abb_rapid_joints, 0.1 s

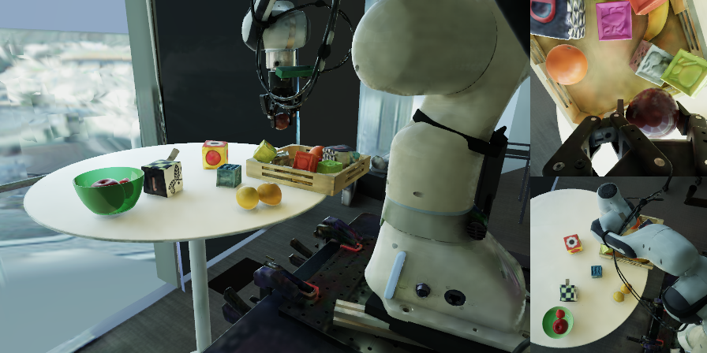R joints -31 27 -7 -102 2 128 -12, 525 -400 157, 0 -3 -100, 42 91 -3, 55. Camera -82 476 325, 58 -75 -31, -79 -61 0
MoveAbsJ [-30.7,26.7,-6.9,-101.8,1.9,128.4,-11.6], vmax, fine, tool0;
g_MoveTo 55.0;

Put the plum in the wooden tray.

MoveAbsJ [-32.9,35.4,-6.6,-95.8,4.8,129.5,-10.3], vmax, fine, tool0;
g_MoveTo 14.8;
